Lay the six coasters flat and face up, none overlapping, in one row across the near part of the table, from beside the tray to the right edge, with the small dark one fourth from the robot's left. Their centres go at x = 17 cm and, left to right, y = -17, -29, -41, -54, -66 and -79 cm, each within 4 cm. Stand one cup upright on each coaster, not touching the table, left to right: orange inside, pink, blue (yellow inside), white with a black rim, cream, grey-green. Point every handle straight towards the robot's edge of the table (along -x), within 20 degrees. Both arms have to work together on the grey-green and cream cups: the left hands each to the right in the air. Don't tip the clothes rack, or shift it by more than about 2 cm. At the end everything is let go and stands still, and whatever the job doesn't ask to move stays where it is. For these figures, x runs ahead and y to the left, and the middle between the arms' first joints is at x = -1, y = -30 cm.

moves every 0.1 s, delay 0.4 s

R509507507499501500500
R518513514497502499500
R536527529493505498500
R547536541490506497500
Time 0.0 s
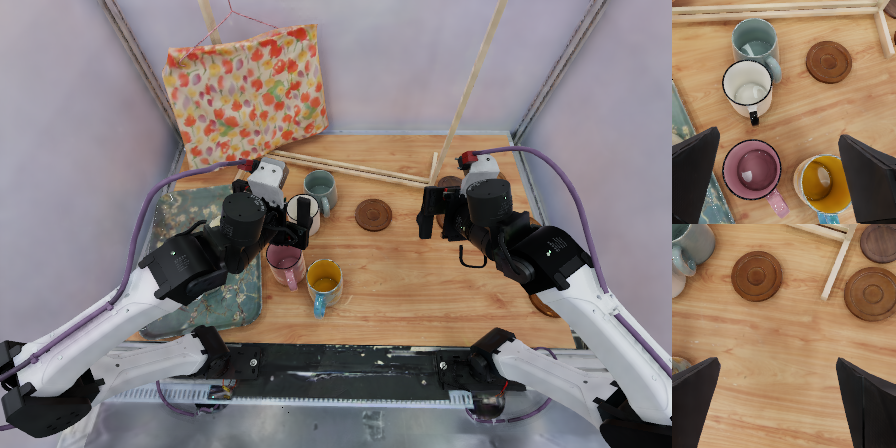C560 R548648344482553583598510515090 L474640343537540584592495462091

R552543551486507497500
R550547557482506497500
R546546563480507498483
R544538568481508499483
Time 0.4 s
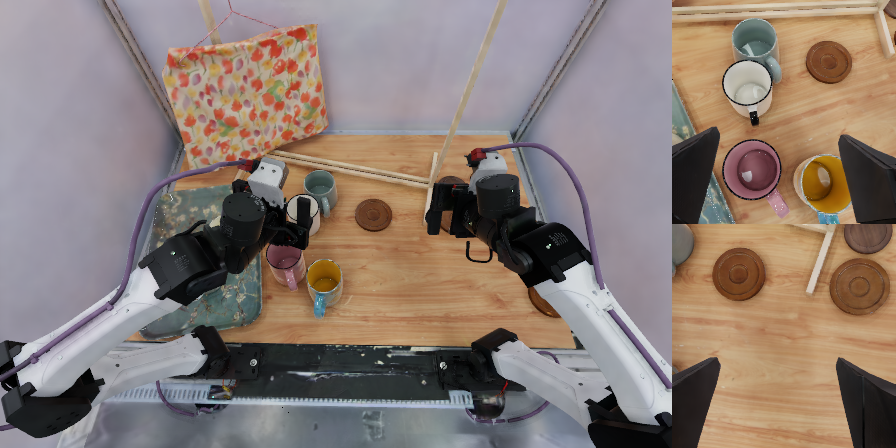C560 R556653349489558581599510507090 L474640343537540584592495462091

R541531574484510500474
R540533574482512500485
R535539570480513501476
R531543566479513502485
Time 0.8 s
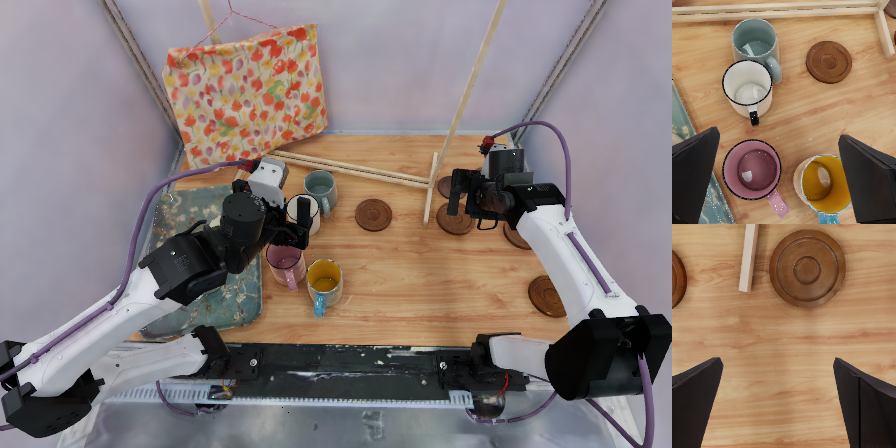C560 R575673365502578563599506489080 L474640343537540584592495462091

R526543554482512502485
R524542545484511502494
R516540522487509501500
R510537507490507500500
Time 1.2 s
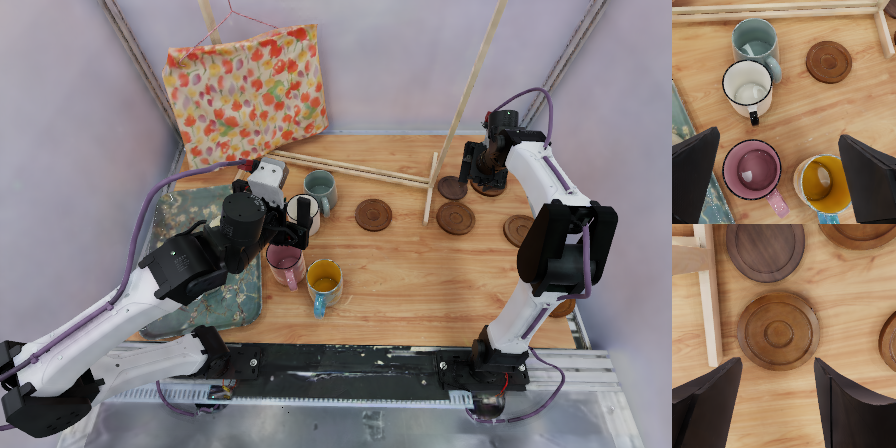C560 R585683389507587549598504479056 L474640343537540584592495462091

R505524492492504500500
R504509493496503499500
R504503495498502499500
R504502495498502499500
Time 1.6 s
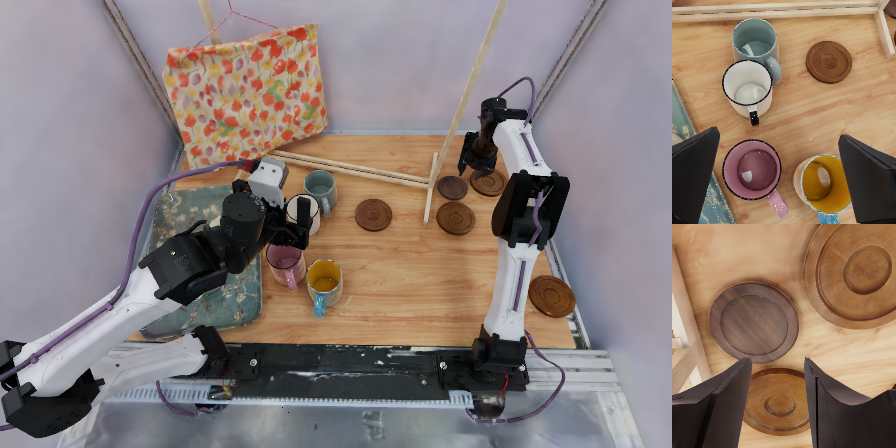C560 R592699410509593537595503469042 L474640343537540584592495462091

R505502495498502499500
R504502495498502499500
R504502495498502499500
R504502496
R503501497
R502500498
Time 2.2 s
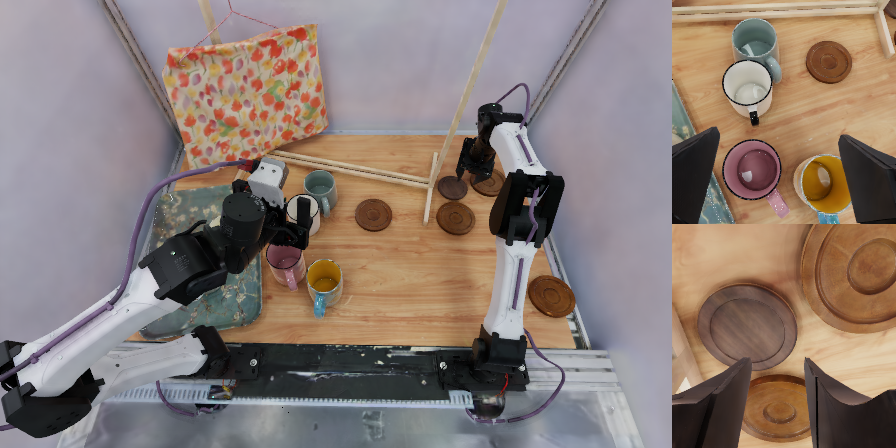C560 R592704409509594532594502467042 L474640343537540584592495462091

hold
hold
hold
hold
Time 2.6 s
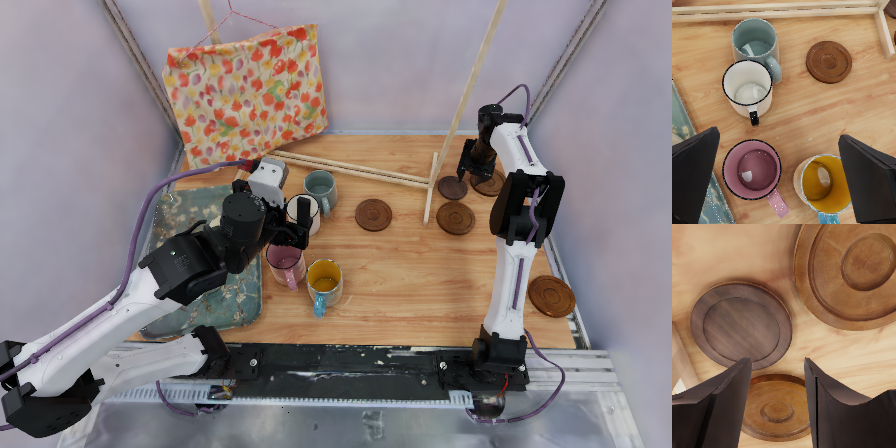C560 R593705408511595530594501465042 L474640343537540584592495462091

hold
R502509502
R505519504
R505526504
R505530505
R503526505
R501521507
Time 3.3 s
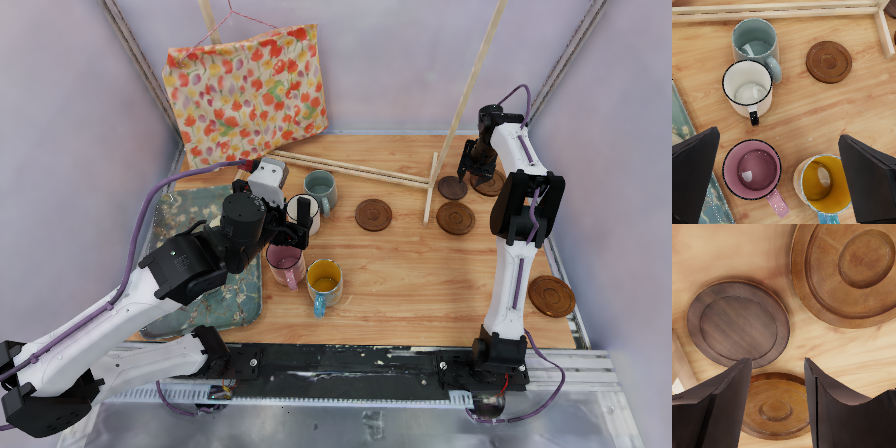C560 R594705408511595529594500465042 L474640343537540584592495462091

R501512508503498500500
R501507508503498500500
R500505506
R500505505
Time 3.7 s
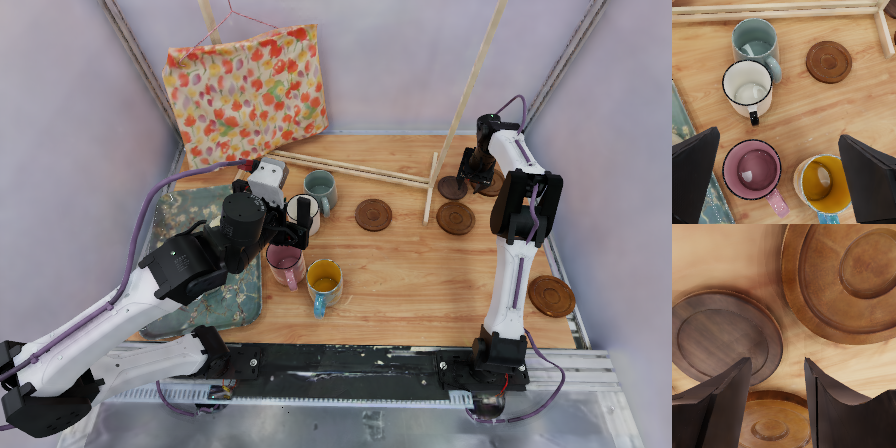C560 R595713407511596527593500464042 L474640343537540584592495462091

R500505504
R500505503
R500505502
R499505501
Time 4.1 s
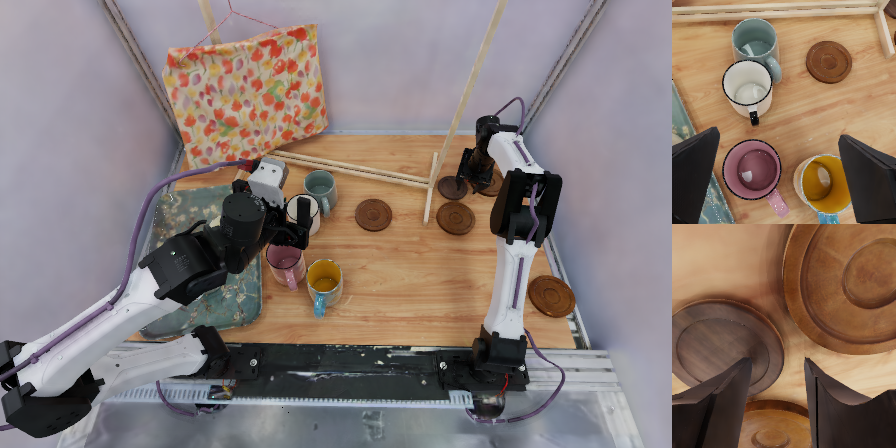C560 R595714408511595529593500464042 L474640343537540584592495462091

R499505500
R499505499
R499505499
R499505498
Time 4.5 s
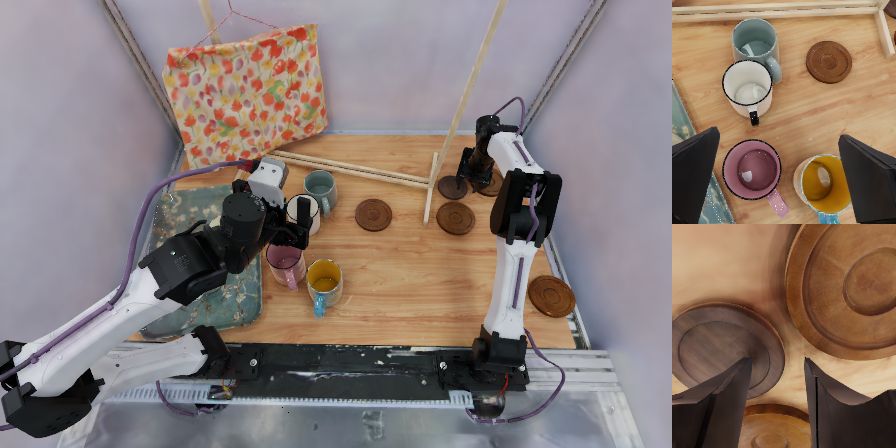C560 R595714409511595530594500465042 L474640343537540584592495462091

R499504498
R499503498499500500460
R499502498499500500460
R501503497498501499472
R501500494497501499491
R500500495497501499491
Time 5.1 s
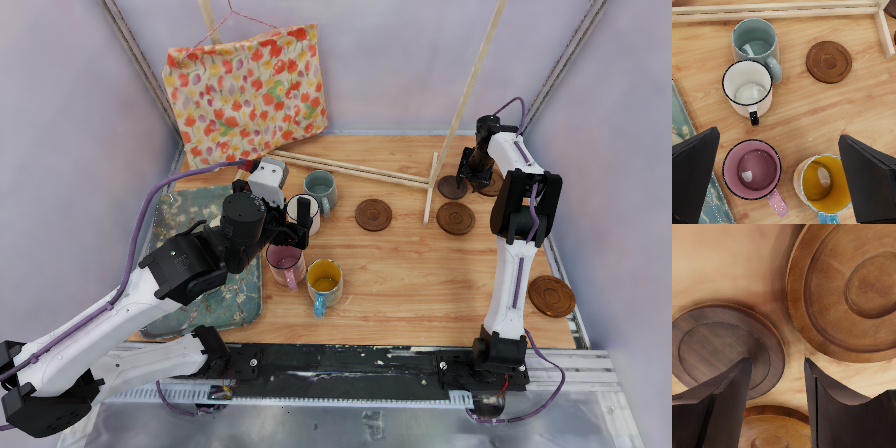C560 R595714409510594531594501466035 L474640343537540584592495462091

R500500495497501499491
R500500495497501499491
R500500495497501499491
R500500495497501499491
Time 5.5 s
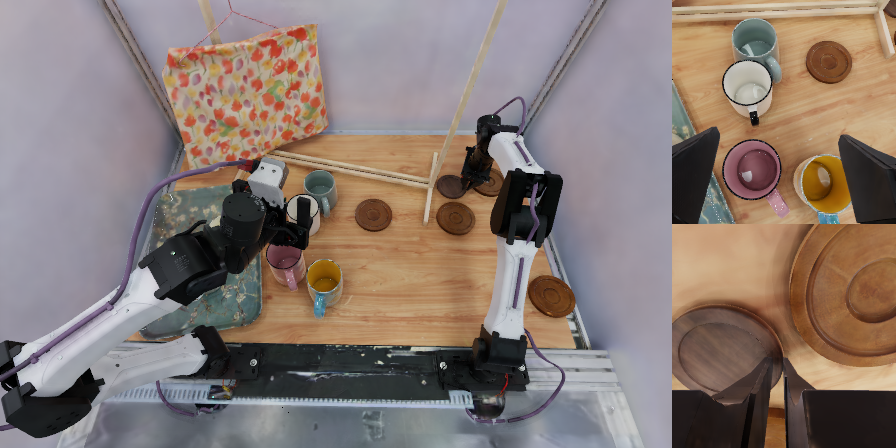C560 R595713410510594532594502466010 L474640343537540584592495462091

R500500495497501499491
R500500495
R501500495
R501500495
R502500496
R502500496
R502500496
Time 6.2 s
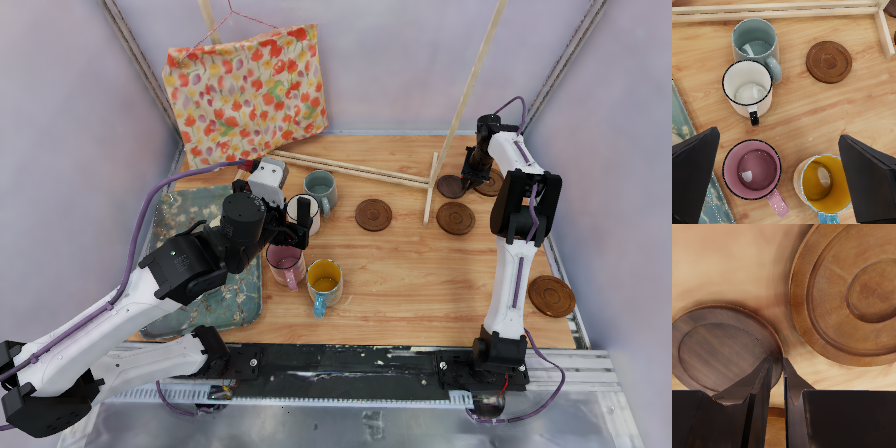C560 R595713410510594532594502466010 L474640343537540584592495462091

R501500497
R501500497
R501487497 L498506508499502501500
R502474497 L496512516498504501500
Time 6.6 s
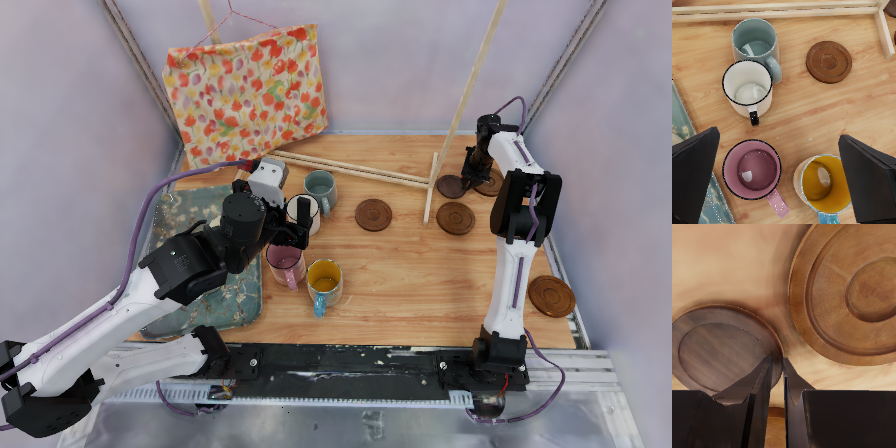C560 R595713410510594532594502465010 L474640343537540584592495462091

R503450497 L493524530494510504500
R502428501503499501491 L493533540491516506500
R498420495506498502491 L496541550486527510486
R494425482506498502491 L501546554483538513486
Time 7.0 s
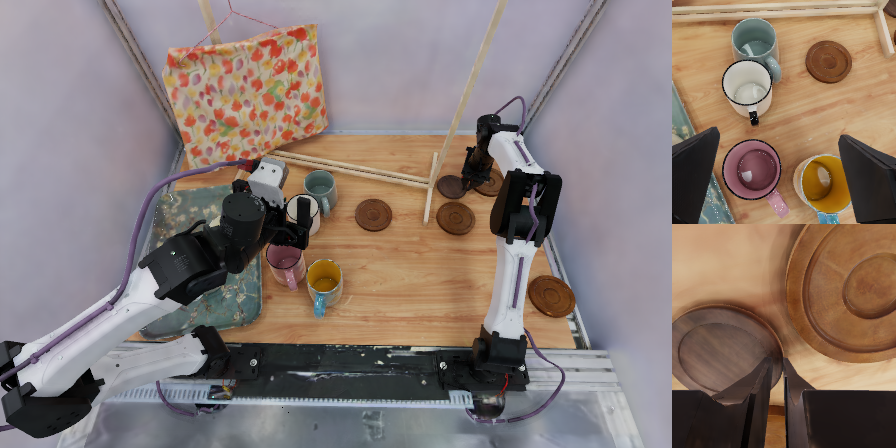C560 R595713408511595529593500465010 L474640344537540584592495461091

R489451463503498503491 L504547557482546516466
R486458460506498503491 L504544556483552517476
R483466460512498502491 L503544548487549516467
R481471467517498501491 L500545543491545514483
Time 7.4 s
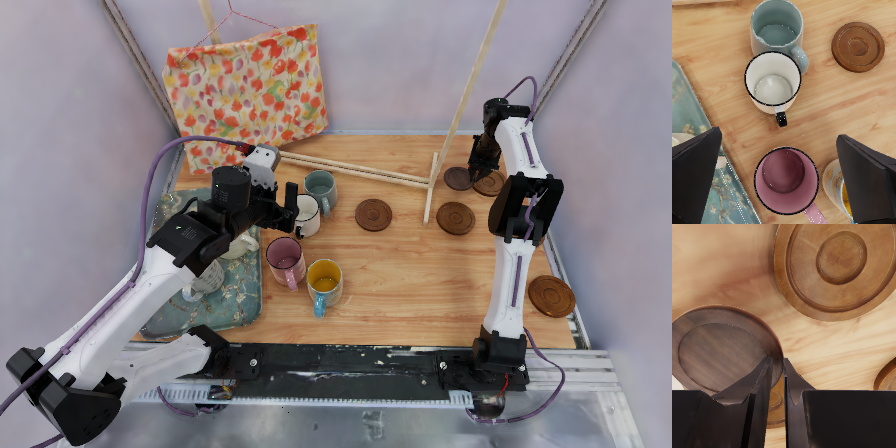C560 R596700406513596526593497464010 L466652358537554575590497457082

R478481465519499501491 L499544522494533509487
R474487464520499501491 L499538507497523505500
R471492461520499502491 L501520496499514501500
R471493459520499502491 L502506495501509498500
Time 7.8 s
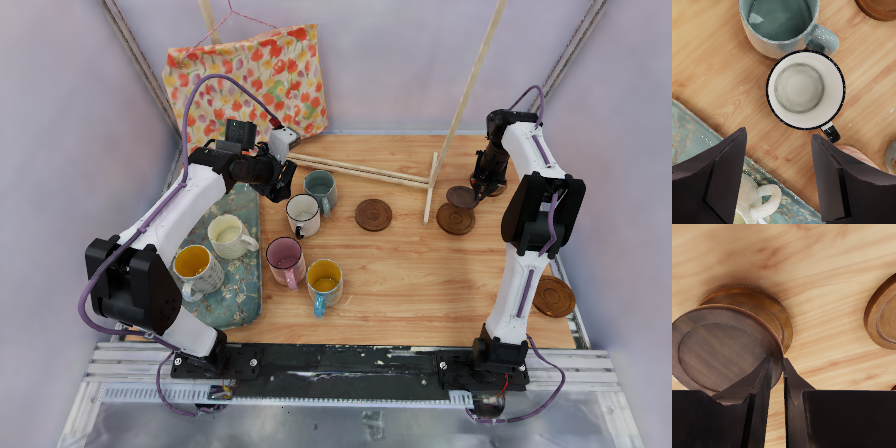C560 R594696385512598513593493465010 L465670379548576544569499427044

R472494460520500503491 L503502497500505497500
R472496459519500503491 L502502497499504497500
R471499457517500503491 L502501497499503497500
R471502454516501503491 L502501497499503497500
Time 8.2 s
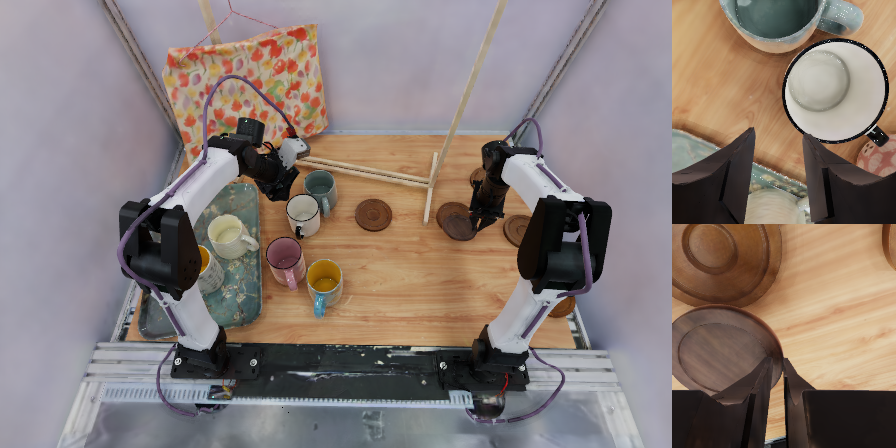C560 R588699362513598514594492466010 L465681384549582530552500415038

R471507454515501504491 L501502497499502498500
R472511454514502504491 L501502497
R477517471513502505491 L500502498
R481521487512503505491
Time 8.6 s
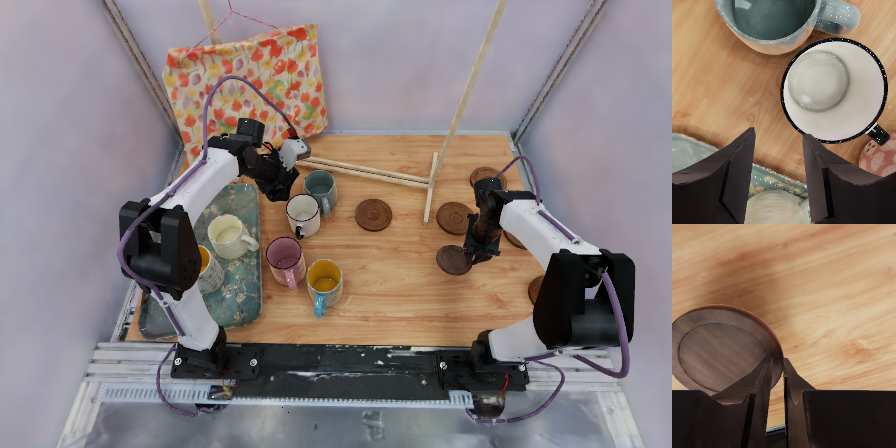C560 R582701342514597518594493467010 L465681383550581530550501414038

R487514504511503505491
R488505515511503505491
R488496522512501506491
R489495522512501506491
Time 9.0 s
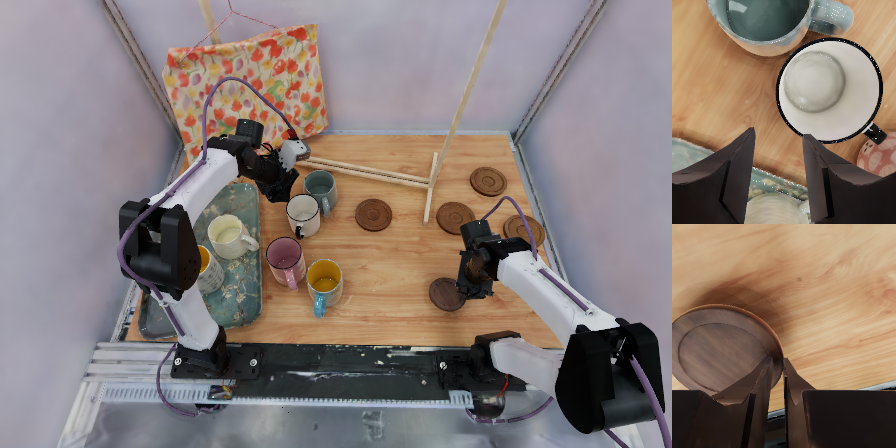C560 R575708320515597521595493468010 L465682383552581528549499413038

R490495519511500506491
R490495518510500506491
R491495516509500505491
R492497512506499505491
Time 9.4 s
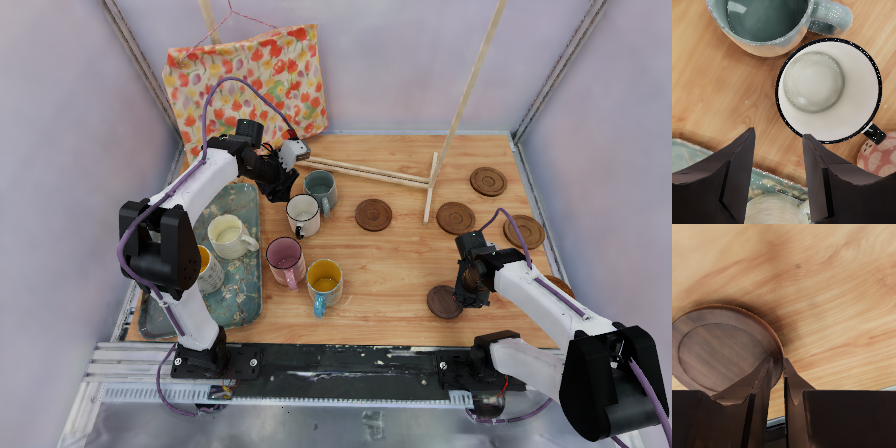C560 R574711317516596521594492466010 L465682383552581528549499413038

R493498507504499504491
R495499503501499503491
R498500500
hold
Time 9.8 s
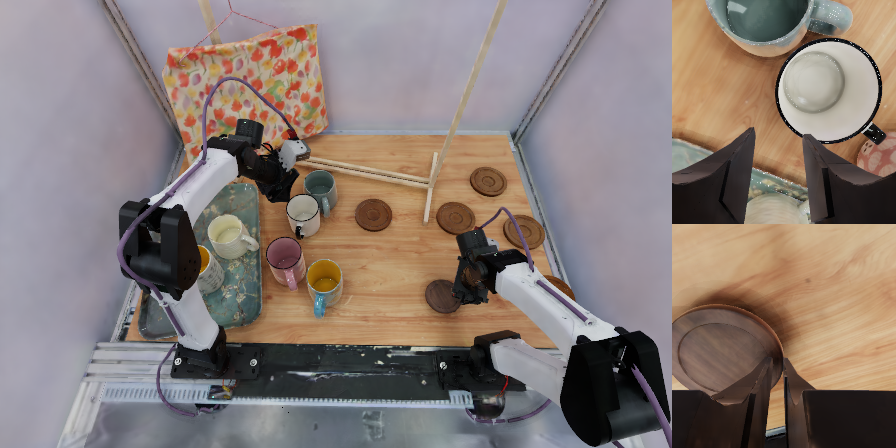C560 R573710321514595528593497464010 L465682383552581528549499413038

hold
hold
hold
hold
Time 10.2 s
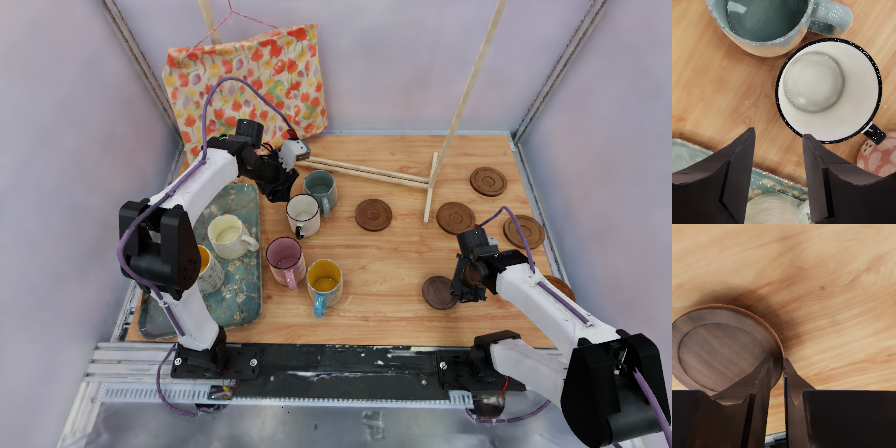C560 R572710323510595531594501465010 L465682383552581528549499413038

R501504499 L509504507498498502500
R501507498 L519508515497497504500
R501511498 L523520518497497505500
R501512500 L522529516498497506500
R501511502 L515529508499497504500
R500509504 L507524508502497503500
R500507503 L504518507503497501500
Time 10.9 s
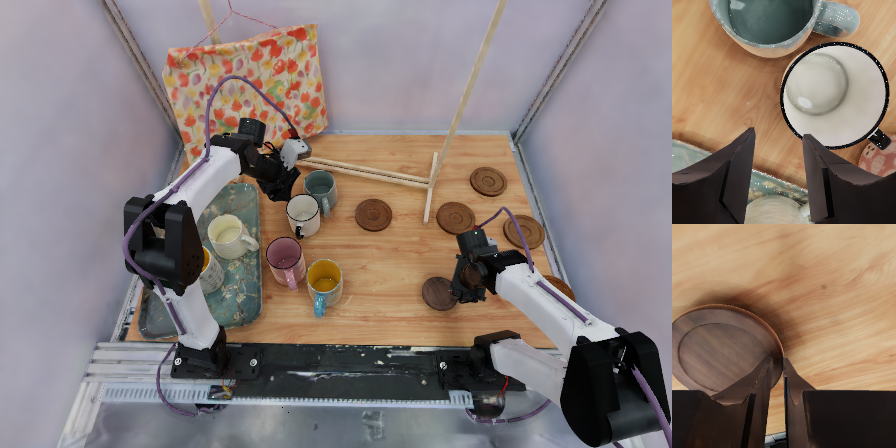C560 R572711322510595530594501465010 L467684385550582527550498413038

R501506501 L504516506503498501500
R501505500501500499515 L504510507503499500500
R501505500501500499515 L504506506503499500500
R501501500501500499514 L504503505
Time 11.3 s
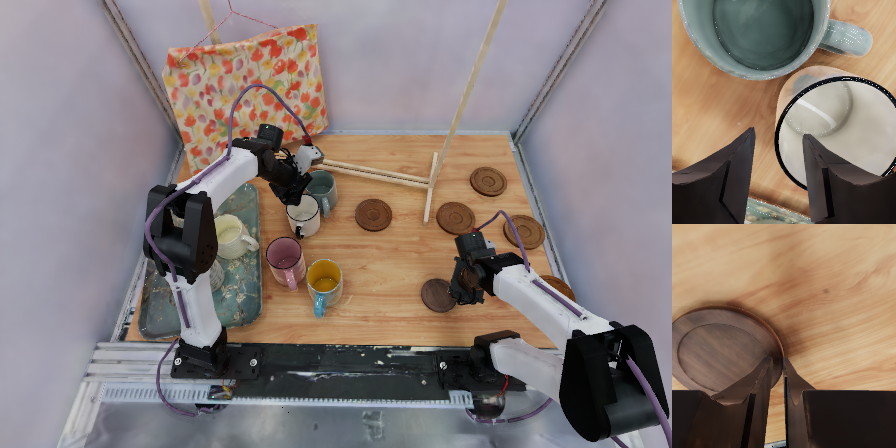C560 R572713322510595530594501465010 L471693386547585524551496414038

R501497500 L504502503
R500485499 L504501503
R500473499 L504501502
R510463520501499499500 L503501502
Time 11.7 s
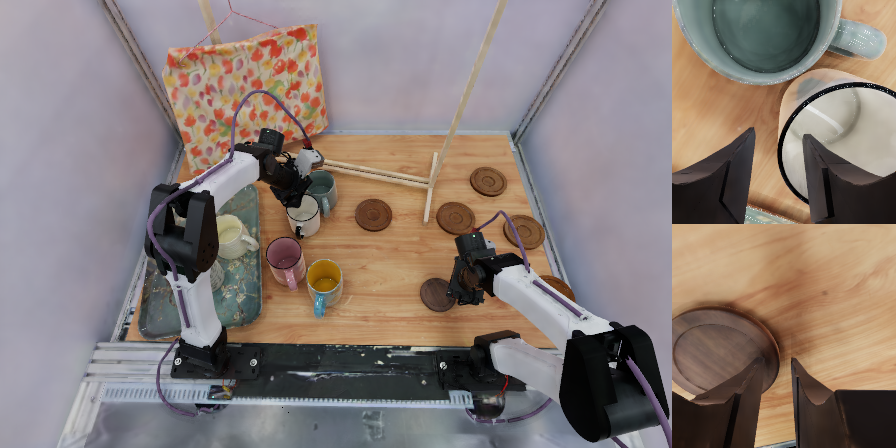C560 R572713322511595530594501465023 L471696387547585525551497414038

R519459542502498499500 L502501501
R531468562503497498500
R537477571503494497500
R537485577505491497505
